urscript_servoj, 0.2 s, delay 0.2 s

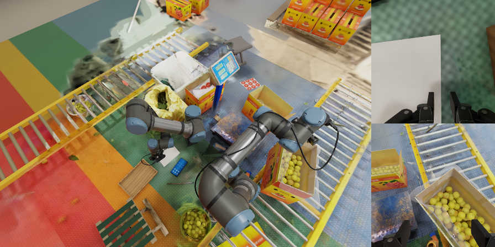R joints -73 -55 -111 -78 84 15, 374 -287 686, 48 1 -88, 0 -100 0, 87. L joints 253 -33 143 -201 -92 -120, -343 202 26, 0 0 -100, -98 -21 0, 26. Camera -381 -426 1534, 23 47 -85, 90 -44 0
servoj([-1.2673, -0.9530, -1.9303, -1.3690, 1.4578, 0.2632]) # right
rq_move(2) # right
servoj([4.4157, -0.5675, 2.5015, -3.5037, -1.5979, -2.0874]) # left
rq_move(179) # left

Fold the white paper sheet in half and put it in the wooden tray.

servoj([4.4224, -0.5530, 2.4989, -3.5160, -1.6056, -2.0888]) # left
rq_move(180) # left
